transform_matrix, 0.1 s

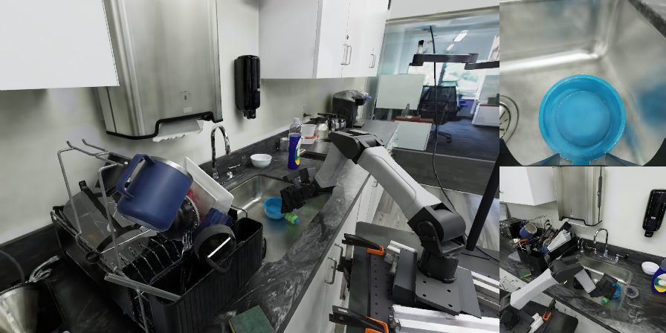R 502 -298 57, 81 -17 -56, -21 -98 -2, 52. Camera 97 573 620, 53 -77 -35, -82 -57 -1
matrix: 0.546 -0.213 0.810 0.502 -0.133 -0.977 -0.167 -0.298 0.827 -0.017 -0.562 0.057; gripper: 0.052

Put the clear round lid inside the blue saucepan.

matrix: 0.543 -0.213 0.812 0.504 -0.125 -0.977 -0.173 -0.300 0.830 -0.007 -0.557 0.064
